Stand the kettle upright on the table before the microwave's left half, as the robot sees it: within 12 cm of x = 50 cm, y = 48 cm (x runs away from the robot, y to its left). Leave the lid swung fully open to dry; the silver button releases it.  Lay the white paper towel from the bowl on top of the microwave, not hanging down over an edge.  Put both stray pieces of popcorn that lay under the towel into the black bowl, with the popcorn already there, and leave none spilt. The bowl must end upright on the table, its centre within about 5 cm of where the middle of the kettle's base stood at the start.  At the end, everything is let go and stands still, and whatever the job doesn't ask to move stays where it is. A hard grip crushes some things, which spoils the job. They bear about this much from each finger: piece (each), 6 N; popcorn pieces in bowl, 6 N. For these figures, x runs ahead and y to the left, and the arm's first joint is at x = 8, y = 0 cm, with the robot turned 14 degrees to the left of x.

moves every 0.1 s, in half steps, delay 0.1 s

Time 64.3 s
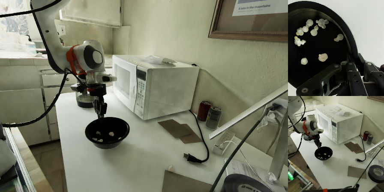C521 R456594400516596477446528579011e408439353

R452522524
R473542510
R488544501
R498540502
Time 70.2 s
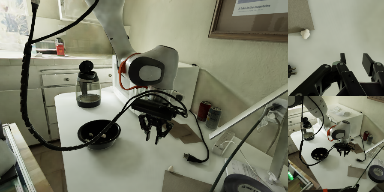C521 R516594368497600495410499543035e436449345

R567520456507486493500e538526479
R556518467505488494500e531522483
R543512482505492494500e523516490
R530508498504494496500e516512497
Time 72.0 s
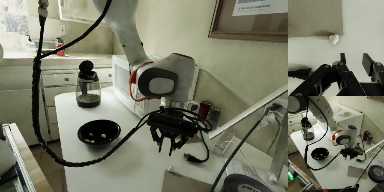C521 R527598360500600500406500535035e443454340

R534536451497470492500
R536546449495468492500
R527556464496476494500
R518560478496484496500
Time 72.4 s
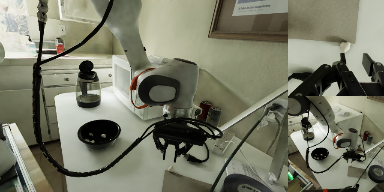C521 R531602354503600501403503523035e446456339

R511552491496490498500
R510540497496494498500
R508522497496494498500
R508510495496496498500
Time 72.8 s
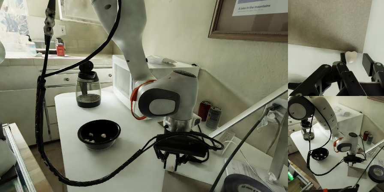C521 R532609353504600501402504520035e450460338

R506502496496496498485
R504500496496496500485
R504500496496496500488
R502500494496496500500
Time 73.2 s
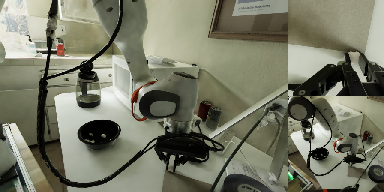C521 R533610353504600501402504519020e451461338

R500502494
R500502496
hold
hold
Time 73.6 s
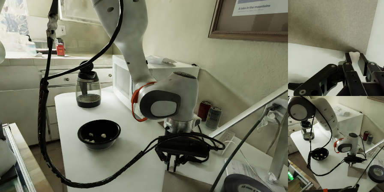C521 R533610352505600500401504517019e451461338

hold
hold
hold
R496458498
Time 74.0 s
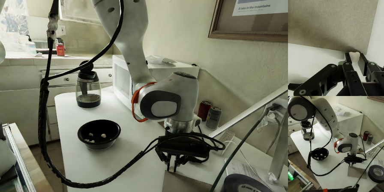C521 R533610352505600500402505517019e451461338

R494416500
R494376500
R490348501
R484378501
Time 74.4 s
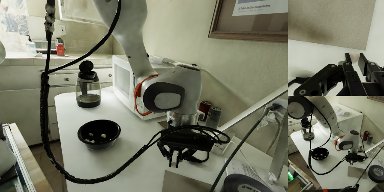C521 R535602352504600499402504518019e448458337

R478420502
R472464504
R470492504
R474500506
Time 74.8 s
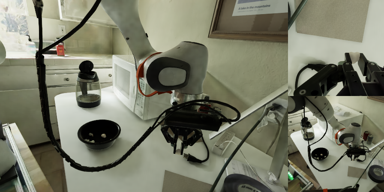C521 R535589351505600498402505518019e441452337

R480496506
R493490507
R498488504
R502490502
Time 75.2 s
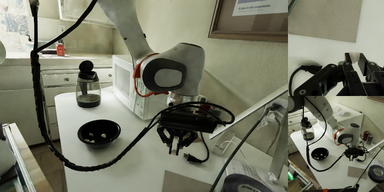C521 R532590352503600499402503518019e440451337

R504496500
R504502500
R504504500
R504506502
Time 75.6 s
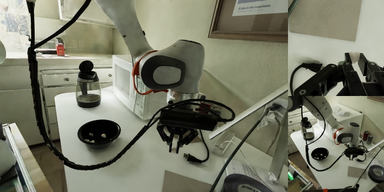C521 R532588352504600500402504518019e439450337

R504504502
R504504502
R504504502
R504504502
R504504502
R504504502
R475504514
R448502526
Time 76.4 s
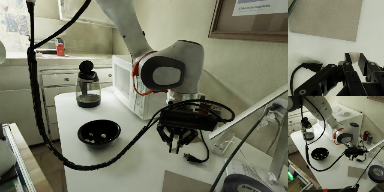C521 R532589352504600500402504518019e439450337

R430500532
R413494537
R403484538
R405480536498504500500
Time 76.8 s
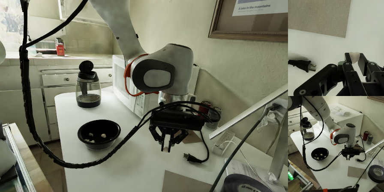C521 R524591357503600501401503516019e437449338

R402478534
R400478534
R406480532
R402480534498506500500
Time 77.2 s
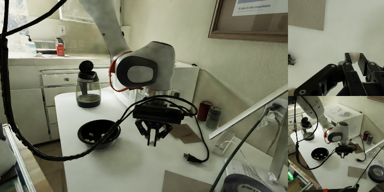C521 R512591363502600500401502515019e430445339

R400480534
R406480532
R404480534
R402482534498506500500
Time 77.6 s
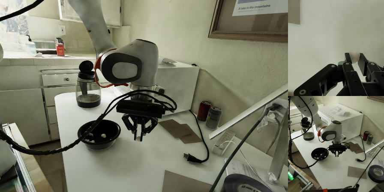C521 R500591368501600500401501515019e423442341

R408482532
R406482534
R406482534
R410482531
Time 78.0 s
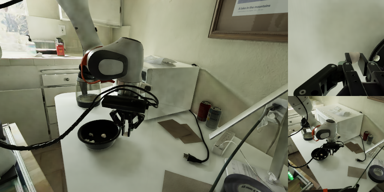C521 R487590374500600500401500516019e416439342

R408482534500504498500
R406482534
R412482531
R416502529
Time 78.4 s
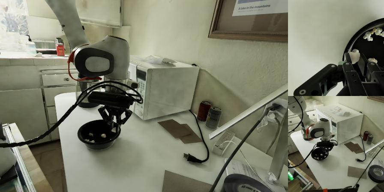C521 R474590380499600500401499516019e410437343

R420520529
R434528522500506498500
R455552514
R477572508
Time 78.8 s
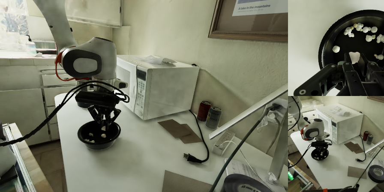C521 R464593384500600500401500516019e407437344

R490582505
R494566502
R498544502
R505520508498502502521
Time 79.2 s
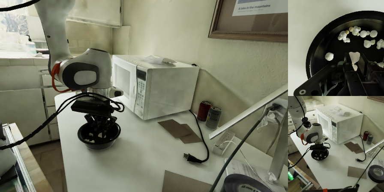C521 R461602383500600501401500517019e417440346

R509504511498502500521
R511498509498500498518
R506498505498500498508
R502456500
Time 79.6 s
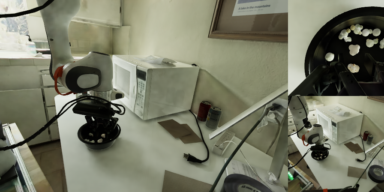C521 R462604385500600501401500517041e419441347

R498414496
R498372494498500502522
R499342488498498498522
R497328482498496496540
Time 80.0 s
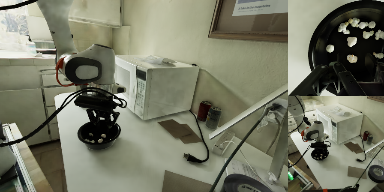C521 R462595387498600501402498519048e410438345

R490326481498496496535
R485374483500496498526
R483422487502496500516
R481468490504498502507
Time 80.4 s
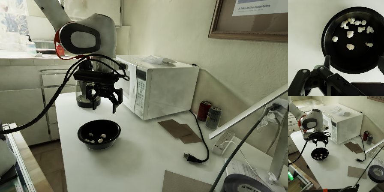C521 R464573386501600499402501519085e385435338

R481494490
R481506490502498506500
R481506490502498506500
R485502493
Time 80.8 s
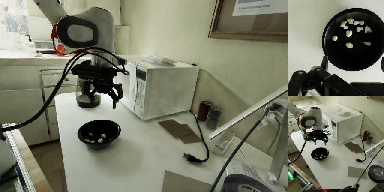C521 R463571385501600499402501519089e380435337

R492498495
R498496496
R502496496
R502496496
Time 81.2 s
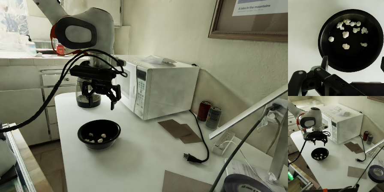C521 R461571385499600500402499518089e380435337

hold
hold
hold
hold
